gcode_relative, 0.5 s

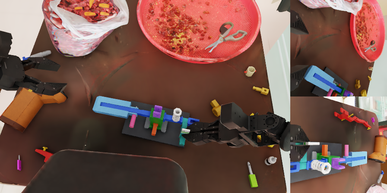R 312 -154 110, 7 70 -71, 99 -11 -1, 5. L 440 250 178, 37 -64 -67, -87 -50 0, 68. Camera 73 -45 819, 45 4 -89, 9 -100 0

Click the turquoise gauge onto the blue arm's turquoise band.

T1 G91 G1 X0.6 Y1.1 Z1.7 A-0.6 B-0.7 C-0.2 S0.0
T2 G91 G1 X0.0 Y0.0 Z0.0 A0.0 B0.0 C0.0 S68.8
